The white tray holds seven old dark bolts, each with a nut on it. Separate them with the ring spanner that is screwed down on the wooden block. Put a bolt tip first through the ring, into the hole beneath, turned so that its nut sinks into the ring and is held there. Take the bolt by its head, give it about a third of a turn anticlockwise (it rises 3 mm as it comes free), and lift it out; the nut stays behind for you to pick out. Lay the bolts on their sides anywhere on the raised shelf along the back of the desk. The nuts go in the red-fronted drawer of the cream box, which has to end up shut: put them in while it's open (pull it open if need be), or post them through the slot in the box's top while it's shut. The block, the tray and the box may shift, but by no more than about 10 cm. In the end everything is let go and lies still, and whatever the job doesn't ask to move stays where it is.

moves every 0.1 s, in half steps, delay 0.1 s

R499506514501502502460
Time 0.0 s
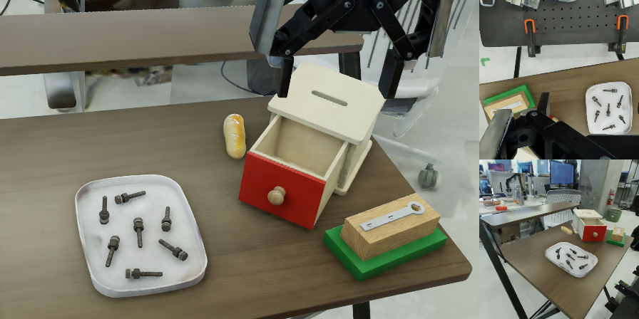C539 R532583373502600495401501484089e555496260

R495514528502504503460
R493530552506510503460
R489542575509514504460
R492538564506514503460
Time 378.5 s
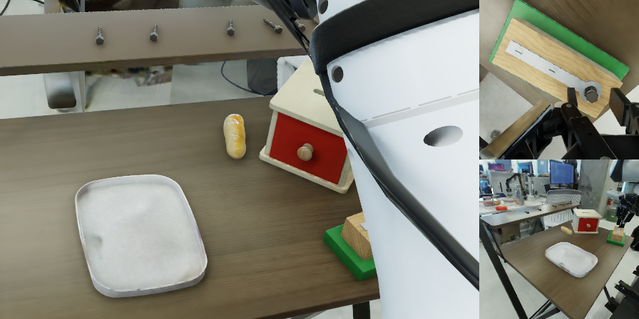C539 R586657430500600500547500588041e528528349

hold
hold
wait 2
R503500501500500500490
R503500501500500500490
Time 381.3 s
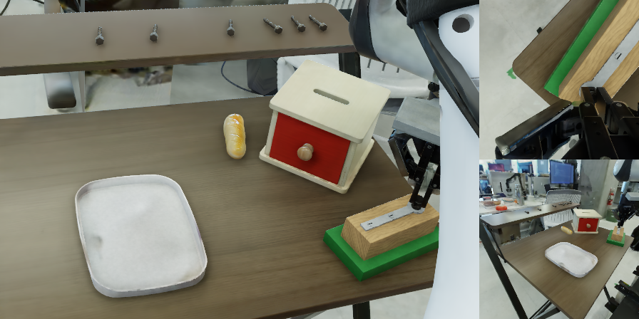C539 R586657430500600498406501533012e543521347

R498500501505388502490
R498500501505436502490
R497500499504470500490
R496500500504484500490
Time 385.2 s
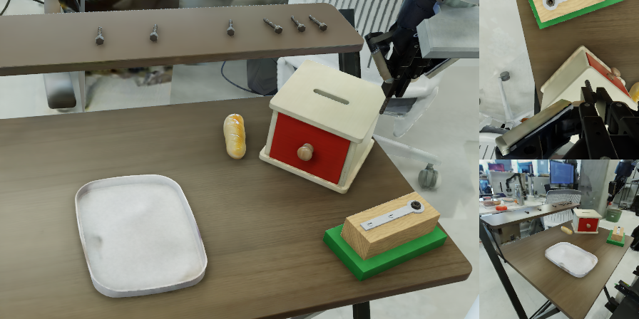C539 R567623448495597524403500478012e546506330

R446496542518510504490
R444498548521510504490
R436500554524510505490
R448506543518508504490
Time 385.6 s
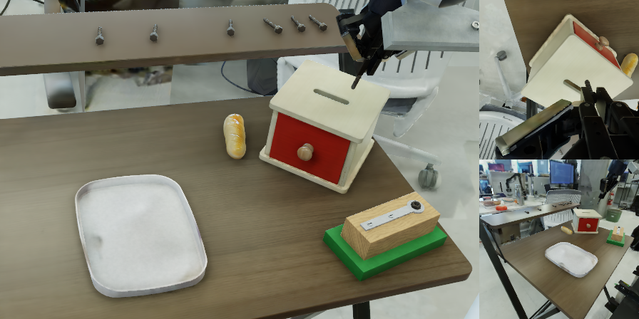C539 R559621454493594534402500480012e544506330

R449510547518508504490
R447514553520508503490
R440514561524508502490
R452518553519506501490
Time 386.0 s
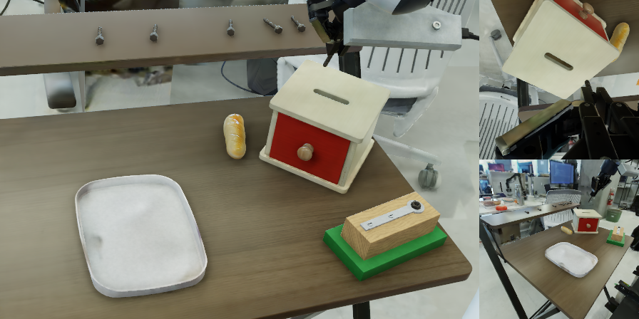C539 R548618462492588547401499484012e541508332

R450520558519506501490
R450518565521506500490
R442518576524506502490
R454520565519504501490e492544551
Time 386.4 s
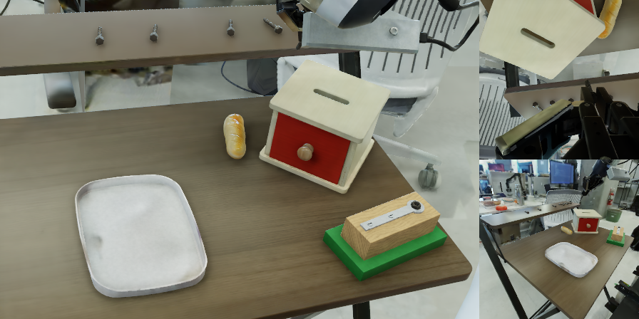C539 R539618468492581558401500487012e539511335

R454526569519504501490
R454528574522506502490
R447528581524508502490
R456532568518506504490
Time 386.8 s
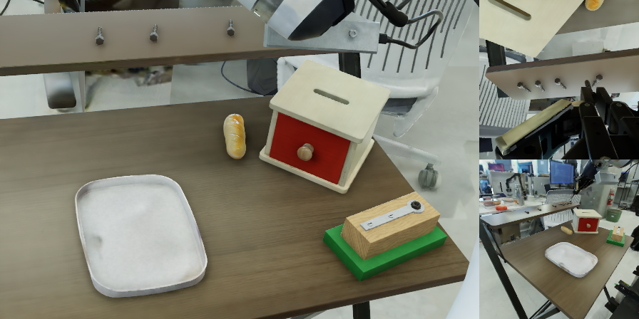C539 R531617475493575566401501489012e538515340

R452538569517506502490
R450538574520506503490
R442538581522506502490
R457540566515506503490
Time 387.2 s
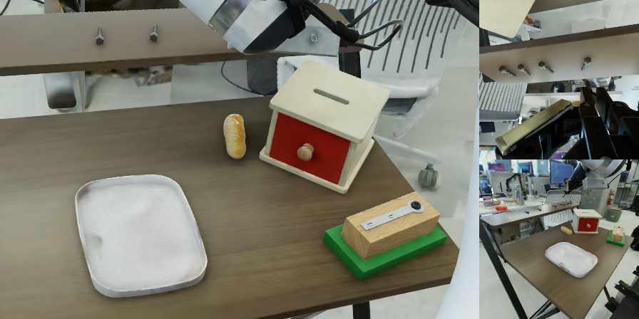C539 R522618483494567574400501491012e537521346

R456548568515506503490
R452552570517506502490
R452550566515506503490
R452562562515504503490
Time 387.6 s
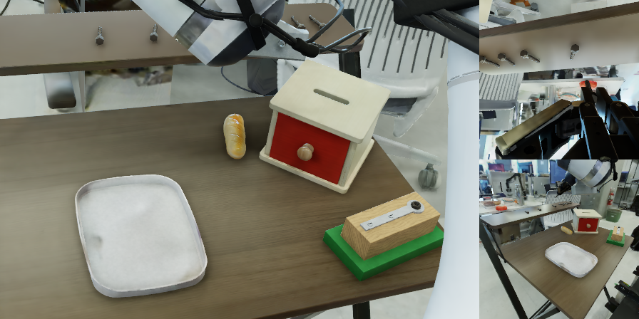C539 R515620490495560580400501493012e534530352

R459566553514504501490
R468564545512504500490
R481564536507502501490
R488560527
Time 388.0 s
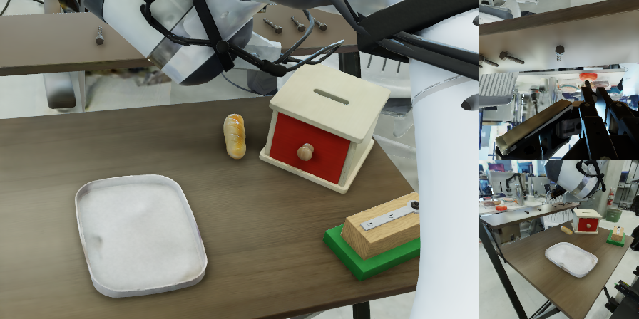C539 R510625495496555584400500495012e531540357

R493556520
R495552516e483546514
R498548513e484540512
R500546512
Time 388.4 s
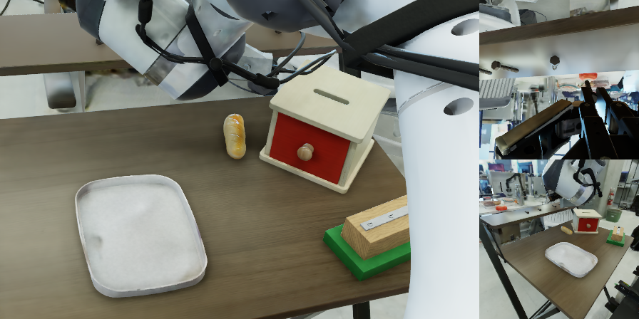C539 R509630497495553585400500495012e530545359

R499548507
R495548507
R495544507
R495538507
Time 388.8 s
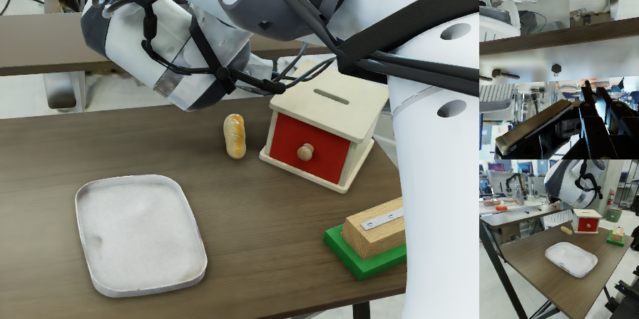C539 R509632497495553584400499495012e530546359

R495534507
R495530507
R497530506
R497530506
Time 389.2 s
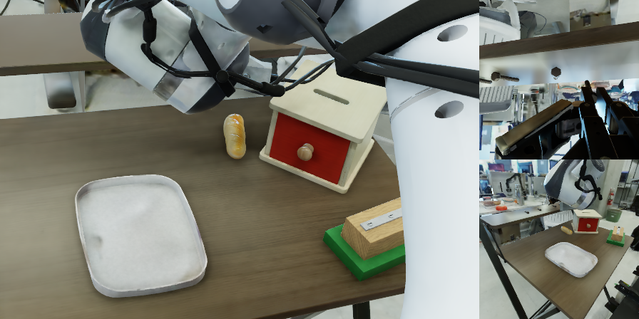C539 R509633498496553585400499495012e530547359

R496528505
R497522504
R497510504
R498508501
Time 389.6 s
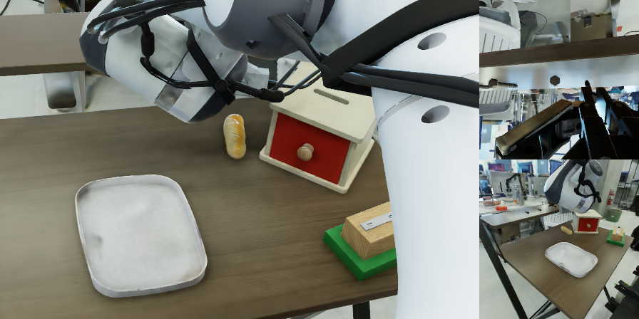C539 R508636498496553585400500495012e529550360

R501508497
R501506497
R502506495
R502506495
R502506495
R502506495
R502506495
R502506495
R502506495
R502506495498500501514
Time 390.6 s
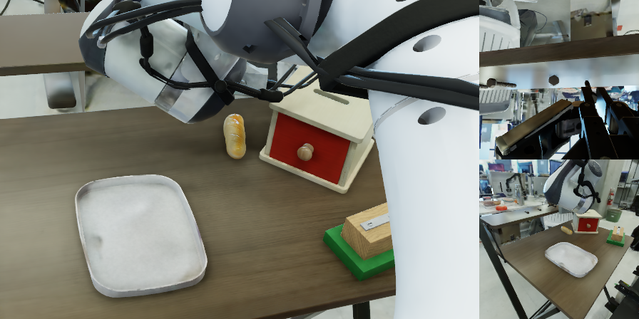C539 R508636499496552585400501495012e528550360

R502506495498500501511
R502506495498500501511
R503490501
R501464502
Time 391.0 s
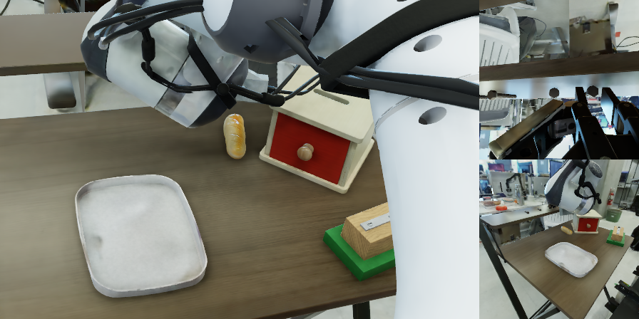C539 R509639497496555583400500495023e528550360

R499446498
R507430484500502500500
R519418469495502498500
R539428448487502498500
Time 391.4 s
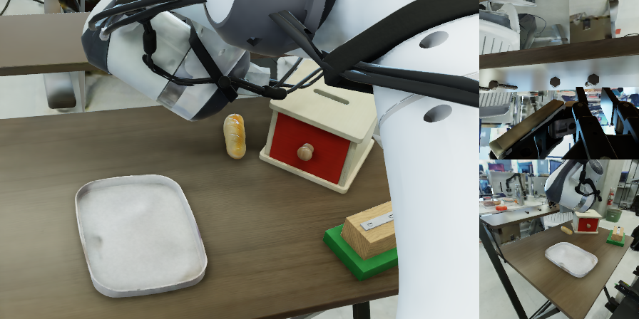C539 R509635498495554584400500495023e529547359

R558442433480500497500
R569454422477500497500
R579468416475500496500
R582476413472498495500
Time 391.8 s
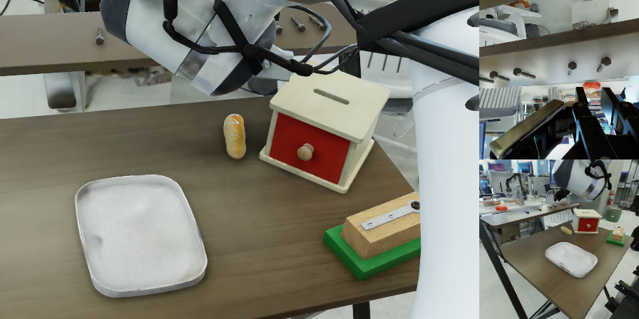C539 R518628490496562578400499496023e533534354

R579480412472498495500
R559480430479498496500
R556480432480498497500
R556484432477498497500
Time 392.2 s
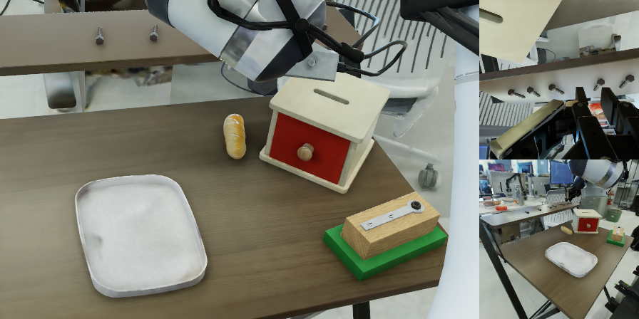C539 R528627481497571570400499496023e536524348

R564486430476498498500
R549482445482498496500e507452455
R547480446483498498500
R548484443480498497500
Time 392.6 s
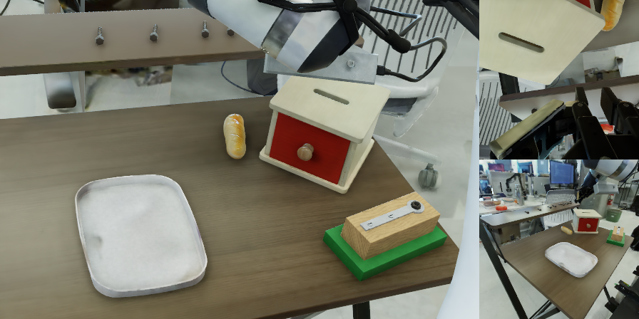C539 R539629472497580560400500496023e538517342

R557488438476498498500
R545484454483500498500
R543484455483500498500
R543486455481498499500
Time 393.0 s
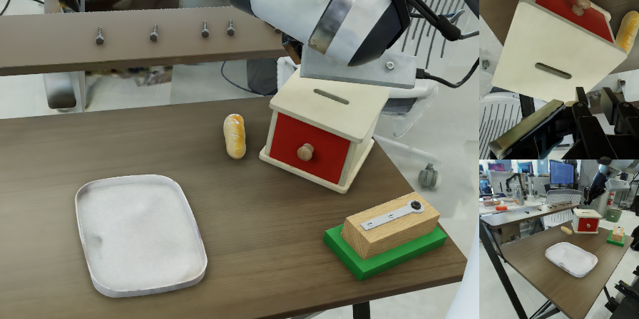C539 R549630463498587549400500497023e540513338

R552490450478498498500
R539486464485498497500
R544488464485498497500
R543492462483498498500
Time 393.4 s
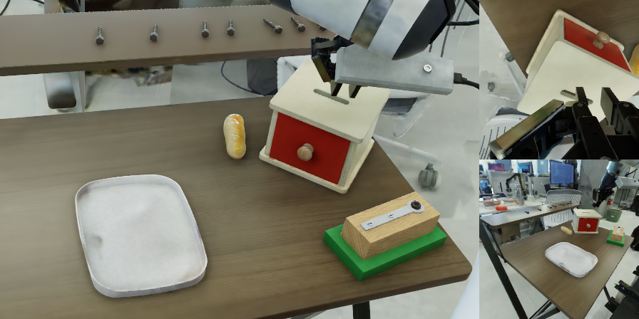C539 R557633455498592538400500497023e542511336

R552496457480498497500
R540490473486498499500
R543494474486498499500
R546498472485498497500
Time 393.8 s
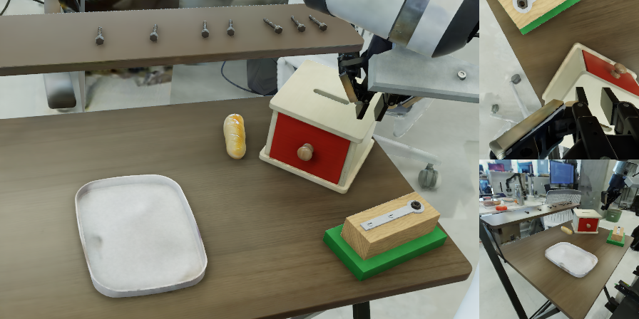C539 R566635447499596526400499497023e544510335

R557504468482498496500
R546498483487498498500
R548504484489498497500
R549514486487496498500
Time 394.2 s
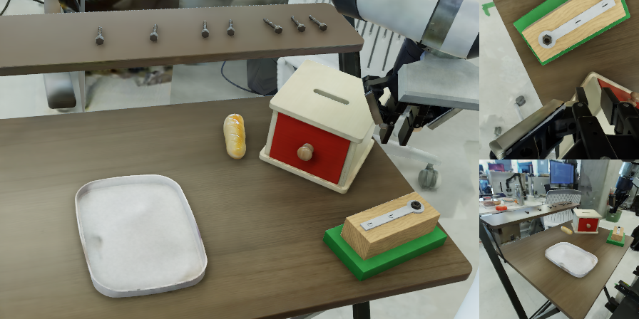C539 R575639438499599514400499498023e546510335

R552518487487496498500
R553532493486494496500
R549538502489494497500
R539536512491492496500
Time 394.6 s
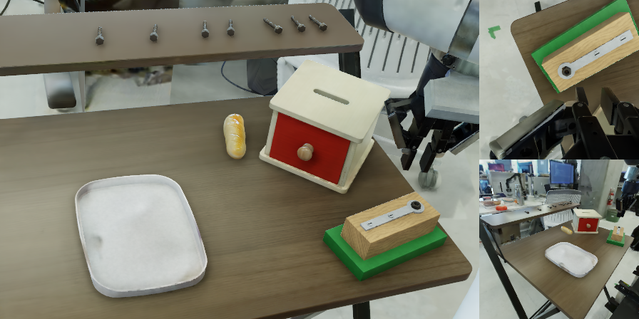C539 R581643430498600505400498499023e548511336

R528536525495492496500
R517532534498492497500
R511526540501492497500
R506520543503492496500
